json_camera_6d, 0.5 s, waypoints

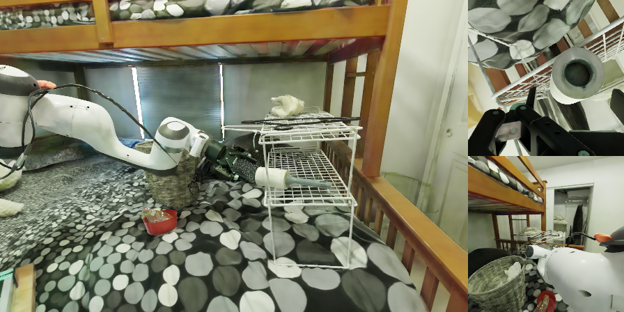R 57 51 816, 87 47 -15, 46 -67 58, 79. Camera 499, -2 -96 -30
{"arm": {"position": [0.057, 0.051, 0.816], "rotation": [-0.169, 0.574, 0.801, 0.459, -0.674, 0.579], "gripper": 0.079}}

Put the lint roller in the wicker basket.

{"arm": {"position": [0.096, 0.067, 0.821], "rotation": [-0.156, 0.573, 0.804, 0.432, -0.693, 0.578], "gripper": 0.080}}
